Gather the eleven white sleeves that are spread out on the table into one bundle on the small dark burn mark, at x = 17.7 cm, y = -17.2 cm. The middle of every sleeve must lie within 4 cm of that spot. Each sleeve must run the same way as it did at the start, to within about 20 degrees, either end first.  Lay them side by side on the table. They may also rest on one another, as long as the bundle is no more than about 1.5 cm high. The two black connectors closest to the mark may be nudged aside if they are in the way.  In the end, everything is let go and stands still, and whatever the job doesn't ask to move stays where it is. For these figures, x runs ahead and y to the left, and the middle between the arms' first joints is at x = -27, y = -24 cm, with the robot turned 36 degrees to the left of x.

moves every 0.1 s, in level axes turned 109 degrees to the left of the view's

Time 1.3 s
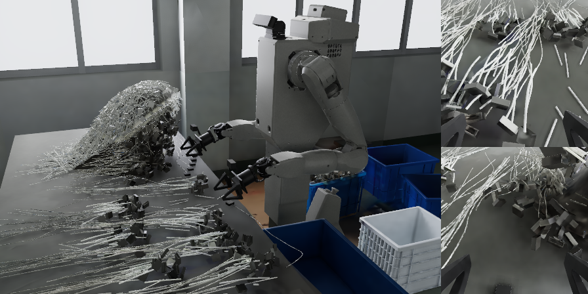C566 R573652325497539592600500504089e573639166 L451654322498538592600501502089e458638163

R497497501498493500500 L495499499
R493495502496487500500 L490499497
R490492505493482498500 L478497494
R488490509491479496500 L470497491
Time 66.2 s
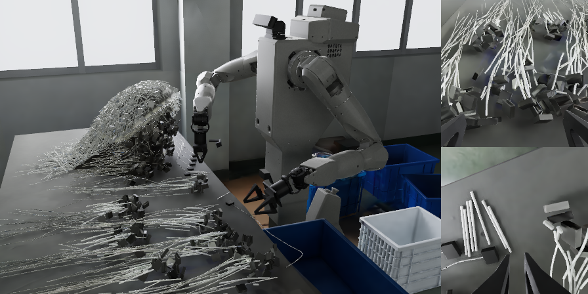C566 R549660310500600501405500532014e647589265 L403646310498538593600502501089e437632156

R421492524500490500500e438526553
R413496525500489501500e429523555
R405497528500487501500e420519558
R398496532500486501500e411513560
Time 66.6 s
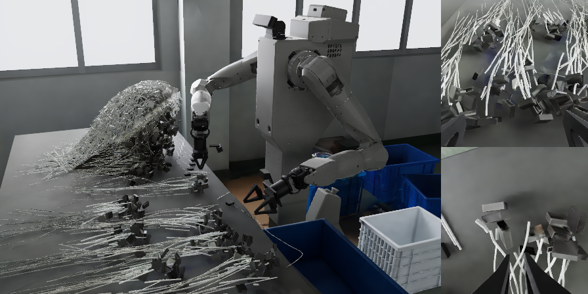C566 R529660316500600500403500523014e630596279 L403646310498538593600502501089e437632156

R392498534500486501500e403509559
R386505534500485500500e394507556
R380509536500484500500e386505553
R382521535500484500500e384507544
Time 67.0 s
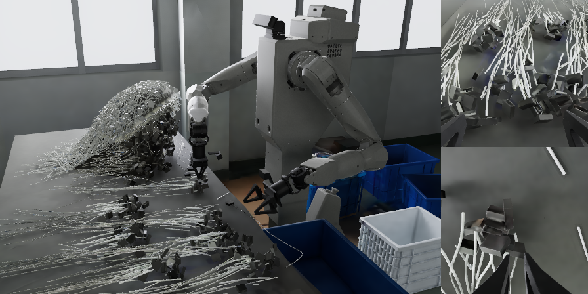C566 R508661324500600500401500514014e611598290 L403646310498538593600502501089e437632156

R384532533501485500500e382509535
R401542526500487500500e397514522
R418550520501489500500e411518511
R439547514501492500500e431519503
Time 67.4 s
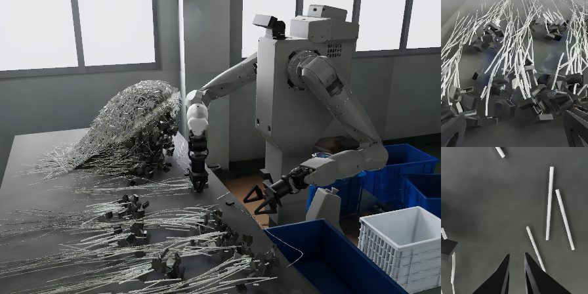C566 R488670332499600500400499505014e591601296 L403646310498538593600502501089e437632156

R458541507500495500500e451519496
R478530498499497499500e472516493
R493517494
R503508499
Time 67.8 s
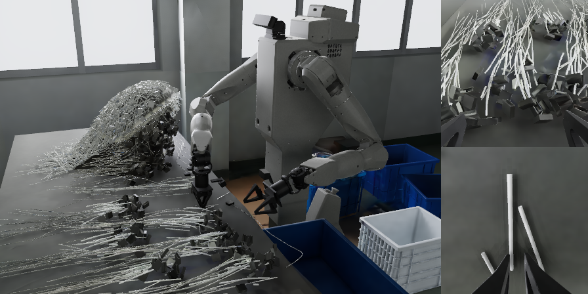C566 R479681330500600499400500500014e579607294 L403646310498538593600502501089e437632156

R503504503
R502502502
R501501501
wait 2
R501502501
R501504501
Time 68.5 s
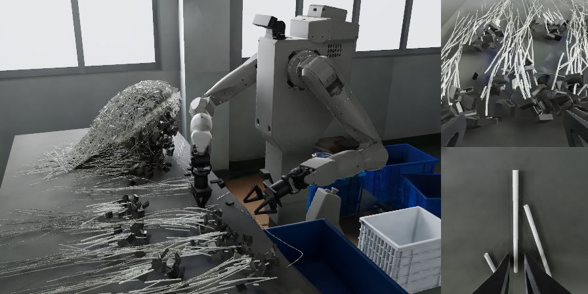C566 R479682331500600499400500500014e579607294 L403646310498538593600502501089e437632156

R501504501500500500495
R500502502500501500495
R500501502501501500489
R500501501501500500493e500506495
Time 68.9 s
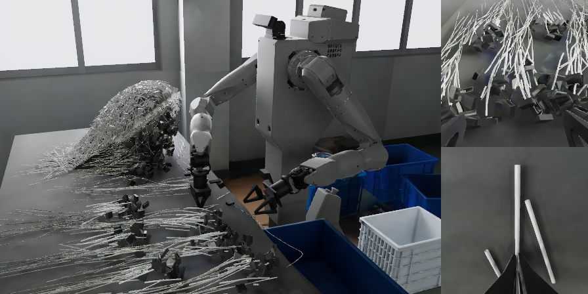C566 R480682332500600500400500500002e579607294 L403646310498538593600502501089e437632156

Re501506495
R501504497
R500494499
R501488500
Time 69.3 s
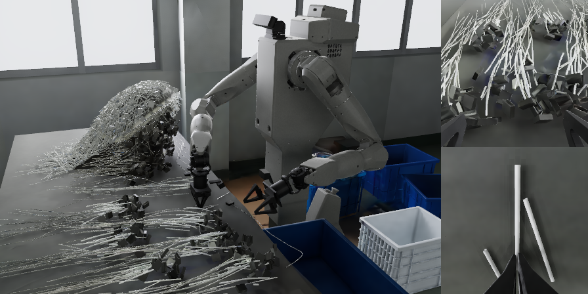C566 R479681332500600500400500500002e579608293 L403646310498538593600502501089e437632156

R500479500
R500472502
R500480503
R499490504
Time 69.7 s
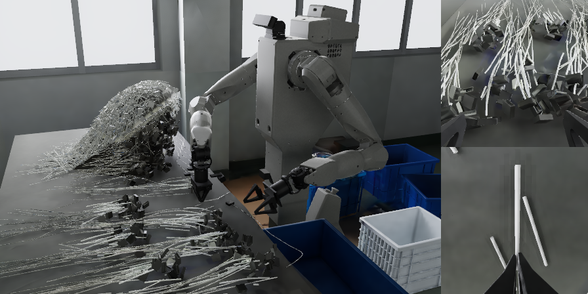C566 R479674331500600500400500499002e580606295 L403646310498538593600502501089e437632156

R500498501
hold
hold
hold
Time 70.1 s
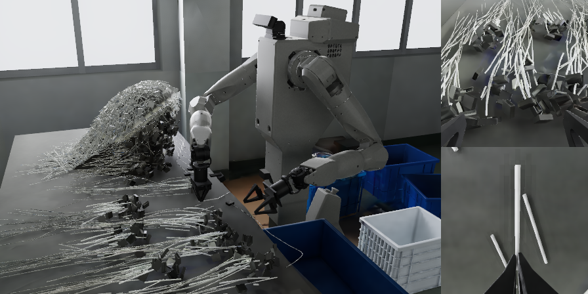C566 R480674331500600500400500500002e581606295 L403646310498538593600502501089e437632156

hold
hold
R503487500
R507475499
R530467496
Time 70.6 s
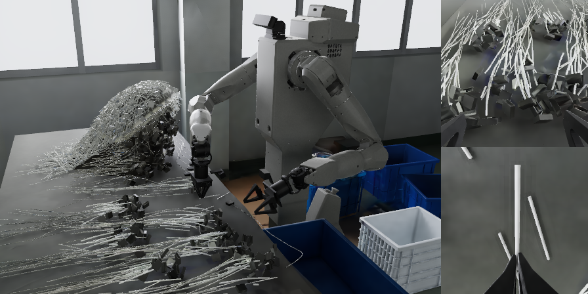C566 R482669330500600500400500499002e585604295 L403646310498538593600502501089e437632156

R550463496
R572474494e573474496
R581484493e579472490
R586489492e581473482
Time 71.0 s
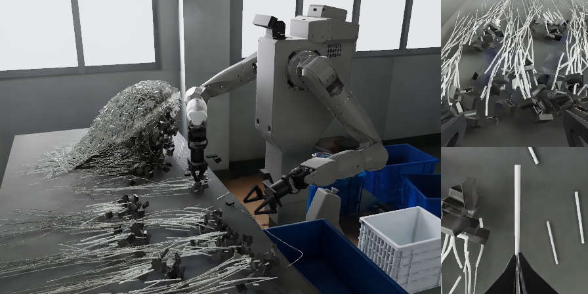C566 R502660329500600501400500500002e604598293 L403646310498538593600502501089e437632156

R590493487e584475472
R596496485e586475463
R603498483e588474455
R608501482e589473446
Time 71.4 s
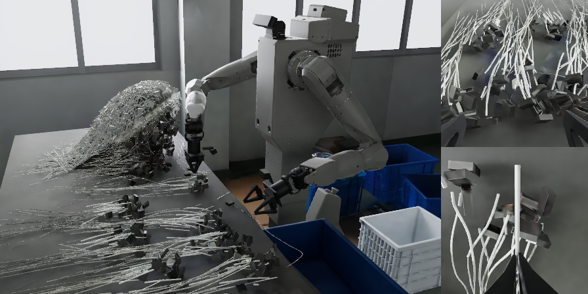C566 R524659325500600501400500500002e624592286 L403646310498538593600502501089e437632156

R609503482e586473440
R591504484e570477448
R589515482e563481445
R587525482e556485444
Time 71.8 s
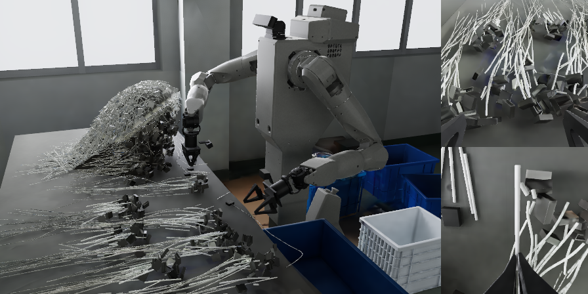C566 R546660323499600502400499500002e641587274 L403646310498538593600502501089e437632156

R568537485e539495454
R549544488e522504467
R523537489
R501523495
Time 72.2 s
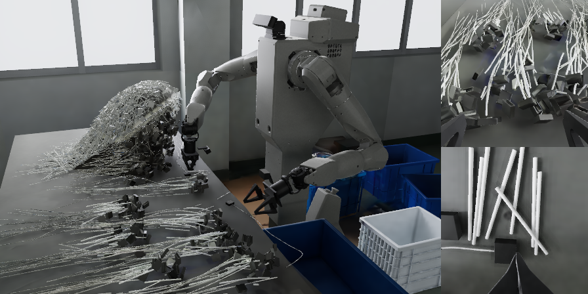C566 R564675318502600500400502501000e650587262 L403646310498538593600502501089e437632156

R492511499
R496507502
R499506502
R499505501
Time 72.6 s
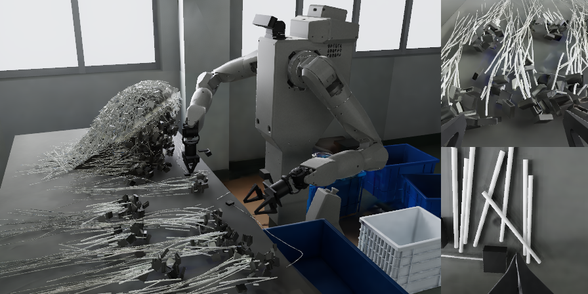C566 R562678318501600500400501501000e649589263 L403646310498538593600502501089e437632156

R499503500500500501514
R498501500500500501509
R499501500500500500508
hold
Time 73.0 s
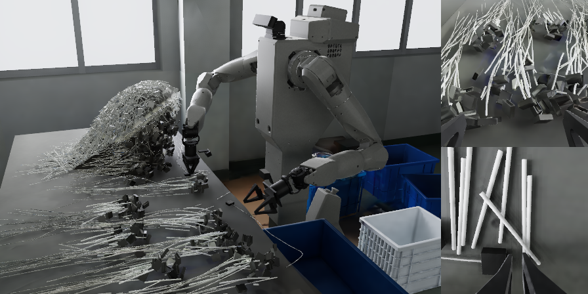C566 R562678318500600500400500501010e649589263 L403646310498538593600502501089e437632156

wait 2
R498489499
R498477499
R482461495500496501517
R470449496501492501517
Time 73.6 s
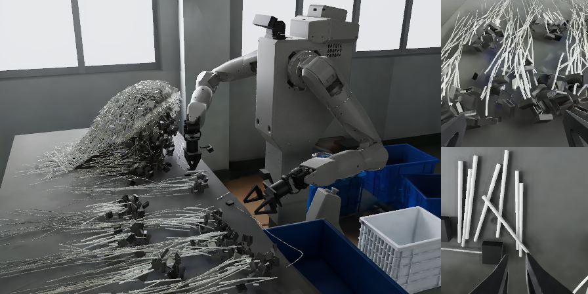C566 R559670316501600499400501498021e648588265 L403646310498538593600502501089e437632156

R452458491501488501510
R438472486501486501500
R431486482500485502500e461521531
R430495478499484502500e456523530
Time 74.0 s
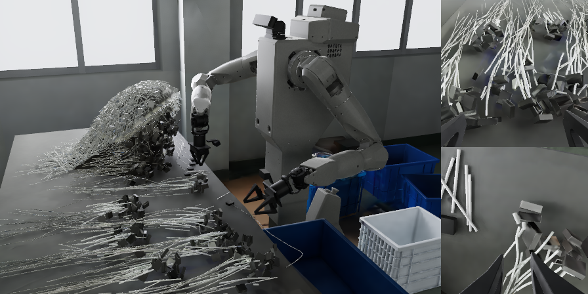C566 R537658313500600501402501480026e638590275 L403646310498538593600502501089e437632156

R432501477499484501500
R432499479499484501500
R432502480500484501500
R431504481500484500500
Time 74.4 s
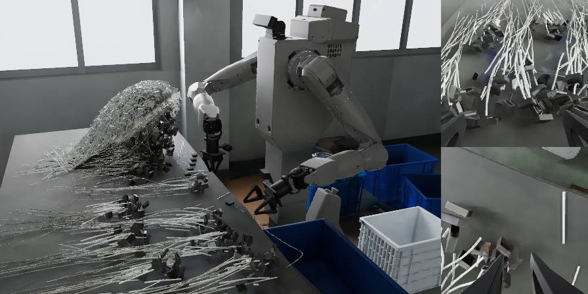C566 R514660304499600500408499461026e620598285 L403646310498538593600502501089e437632156

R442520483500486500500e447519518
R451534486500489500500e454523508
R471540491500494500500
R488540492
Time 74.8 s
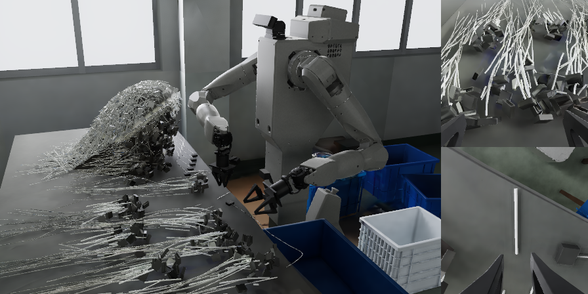C566 R497671300498600500413499450026e605605288 L403646310498538593600502501089e437632156

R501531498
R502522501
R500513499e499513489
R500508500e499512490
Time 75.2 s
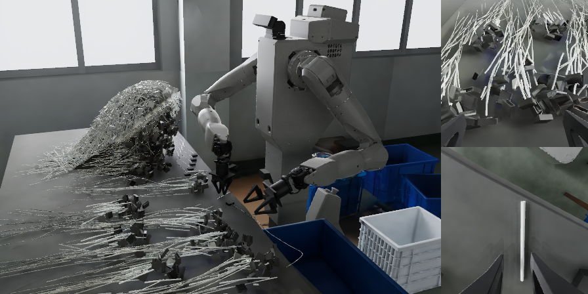C566 R498680301500600501413500450026e604609285 L403646310498538593600502501089e437632156

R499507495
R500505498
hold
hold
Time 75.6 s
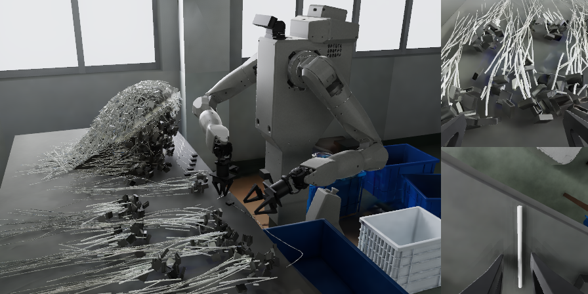C566 R498681300500600500413500451026e604612283 L403646310498538593600502501089e437632156

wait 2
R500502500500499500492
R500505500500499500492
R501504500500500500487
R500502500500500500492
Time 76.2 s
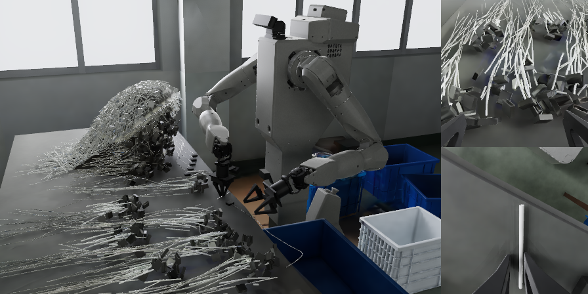C566 R498682301500600501414500450011e604612283 L403646310498538593600502501089e437632156

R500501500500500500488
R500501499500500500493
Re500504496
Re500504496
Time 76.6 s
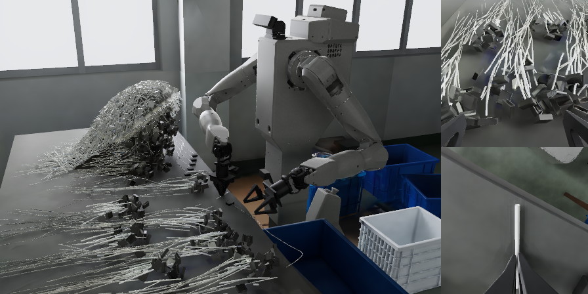C566 R498682301500600501414500450003e604612283 L403646310498538593600502501089e437632156

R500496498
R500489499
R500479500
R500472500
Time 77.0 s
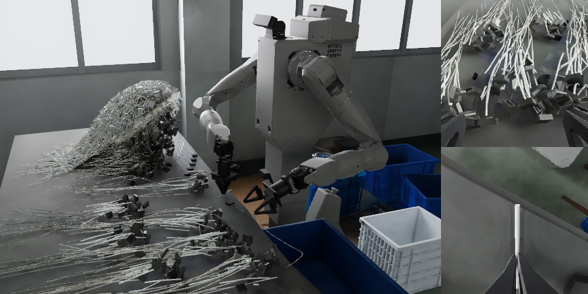C566 R498678298500600499414500449003e604612283 L403646310498538593600502501089e437632156

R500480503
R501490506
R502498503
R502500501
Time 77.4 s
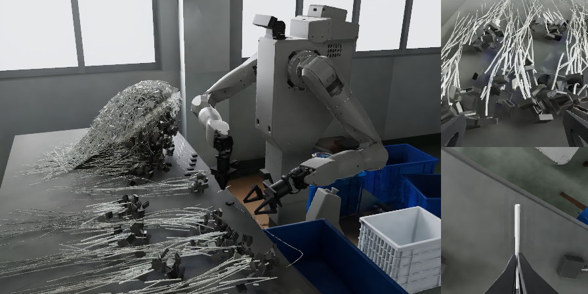C566 R497674300500600501414500448003e604610285 L403646310498538593600502501089e437632156

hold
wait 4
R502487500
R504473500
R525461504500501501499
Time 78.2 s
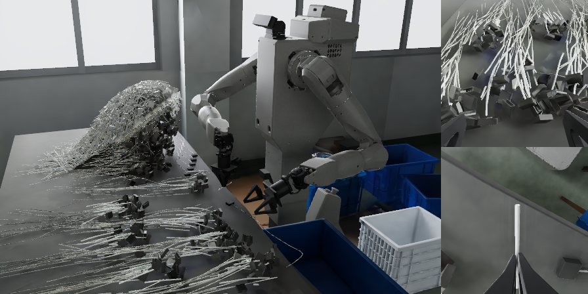C566 R499669298500600498414499449003e608607285 L403646310498538593600502501089e437632156

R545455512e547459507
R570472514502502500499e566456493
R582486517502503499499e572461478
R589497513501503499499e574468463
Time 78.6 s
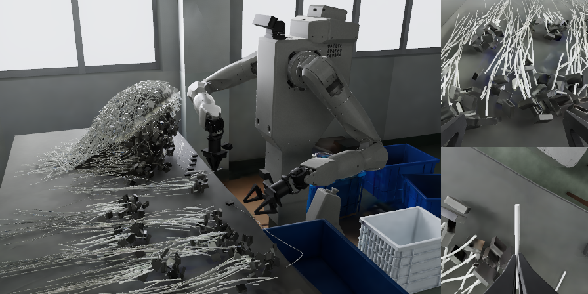C566 R519659303499600500413499451003e625595283 L403646310498538593600502501089e437632156

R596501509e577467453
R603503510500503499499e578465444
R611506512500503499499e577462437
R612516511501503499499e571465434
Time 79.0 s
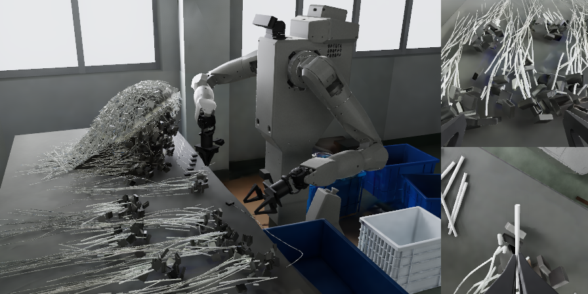C566 R541660305499600500412499453003e643588271 L403646310498538593600502501089e437632156

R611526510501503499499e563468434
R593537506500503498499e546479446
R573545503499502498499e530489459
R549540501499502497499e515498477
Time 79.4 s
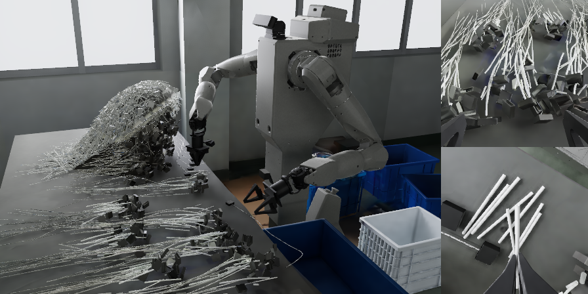C566 R567672309500600501411500455003e655583258 L403646310498538593600502501089e437632156

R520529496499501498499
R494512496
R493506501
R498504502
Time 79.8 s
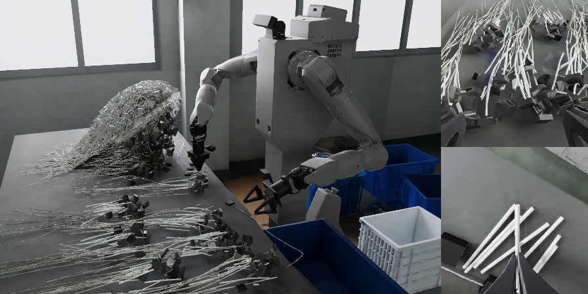C566 R568678306500600499411499454003e656584255 L403646310498538593600502501089e437632156

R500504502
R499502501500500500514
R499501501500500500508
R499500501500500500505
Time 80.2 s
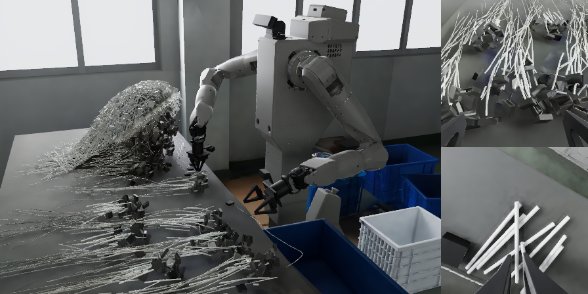C566 R569679307500600500411500455011e656585256 L403646310498538593600502501089e437632156

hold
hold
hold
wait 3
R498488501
